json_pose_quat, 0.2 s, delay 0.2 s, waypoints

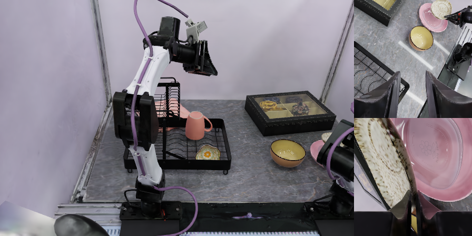R 208 -409 98, 67 -20 -71, -69 17 -70, 5. L 269 108 388, 39 -86 -34, -77 -50 40, 30. Camera -625 226 790, 83 -1 -55, 0 -100 0
{"right": {"position": [0.208, -0.409, 0.098], "rotation": [0.222, -0.566, 0.732, -0.308], "gripper": 0.005}, "left": {"position": [0.269, 0.108, 0.388], "rotation": [0.409, 0.768, -0.284, 0.403], "gripper": 0.030}}

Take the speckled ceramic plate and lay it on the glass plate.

{"right": {"position": [0.213, -0.408, 0.107], "rotation": [0.246, -0.577, 0.716, -0.305], "gripper": 0.000}, "left": {"rotation": [0.406, 0.768, -0.282, 0.407]}}
